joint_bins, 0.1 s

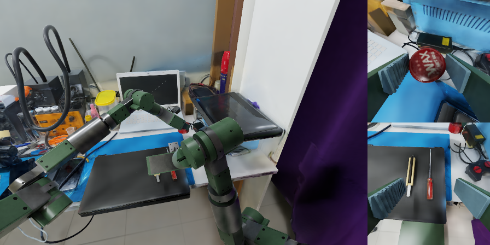R joints 143 -113 -116 -110 -17 129 17, 529 -58 102, 67 4 -75, 6 -100 0, 80. L joints -155 -107 141 -52 -48 59 10, 776 -138 85, 34 -66 -67, -89 -47 0, 56. Torso joints 572. Base. Head -12 33. Camera 133 -12 510, 83 -17 -54, -20 -98 -1

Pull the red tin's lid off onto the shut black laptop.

128 128 128 128 128 128 128 237 129 129 128 127 127 128 130 45 128 128 128 128 128 128
